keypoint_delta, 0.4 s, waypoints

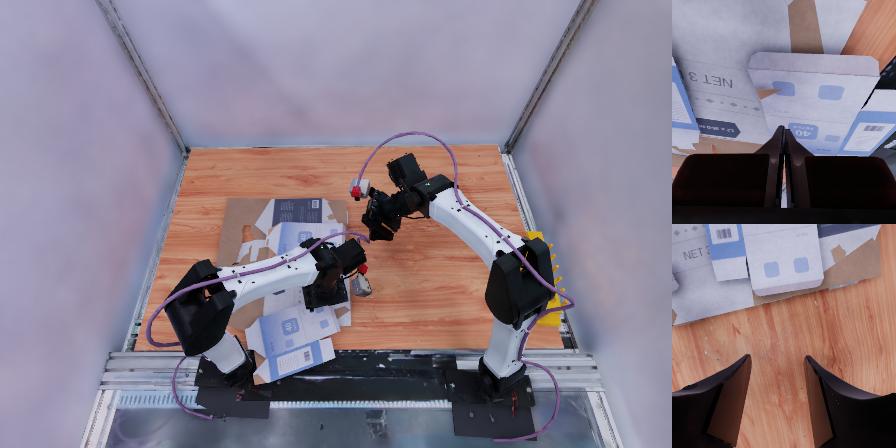R 83 812 498, -64 76 14, 23 1 97, 52. L -79 884 313, -1 100 2, 23 2 -97, 0. Camera 953, -2 85 53, 100 2 0

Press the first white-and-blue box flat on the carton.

R500500500499500496501500504 L468505341493499498501500499
